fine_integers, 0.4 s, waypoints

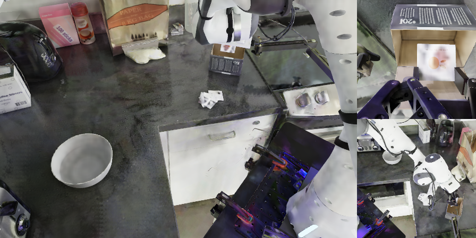R 510 -423 134, 19 -47 -86, 92 38 0, 53. Camera 115 420 715, 40 -52 -75, -80 -61 0
51012,-42343,13427,14883,22220,-4036,5294

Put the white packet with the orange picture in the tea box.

51131,-43091,11013,15064,22165,-4040,4312
